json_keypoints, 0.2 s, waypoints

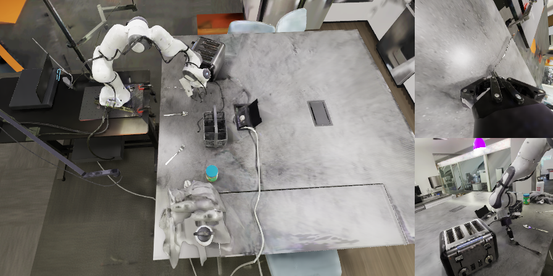R 475 82 23, -48 37 -79, -41 71 58, 3. Camera 551 -1101 1447, 4 45 -89, 100 -9 0
{"arm": {"points": [532.6, 37.5, 118.2, 479.5, 73.3, 16.2, 469.9, 89.8, 29.6]}}

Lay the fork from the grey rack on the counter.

{"arm": {"points": [541.7, 33.3, 111.2, 491.7, 76.4, 10.6, 483.4, 90.2, 22.5]}}
